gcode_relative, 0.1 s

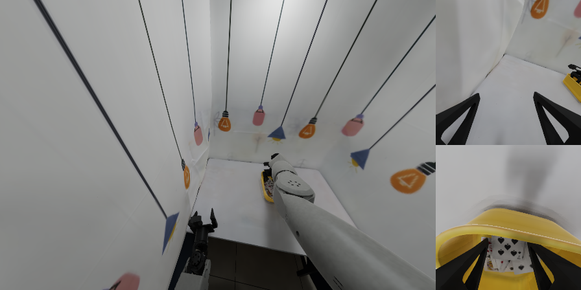R 728 -332 24, -7 5 -100, 13 -99 -6, 67. L 455 132 110, 99 0 -15, 4 -96 28, 89. Base. Camera 153 60 805, 79 0 -61, 0 -100 0

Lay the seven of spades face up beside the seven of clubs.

T1 G91 G1 X0.0 Y-0.3 Z0.3 A0.0 B0.0 C0.0 S62.1
